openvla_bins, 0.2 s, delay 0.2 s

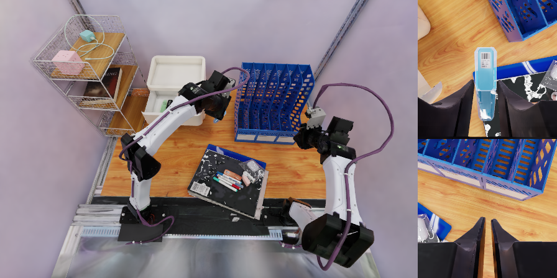R 374 -8 773, -19 -38 91, 97 -21 12, 8. L 46 -106 776, 38 -5 92, 84 43 -32, 25. Camera 860, -1 -51 -86

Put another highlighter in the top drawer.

128 128 128 128 128 128 20 115 106 125 140 127 112 0
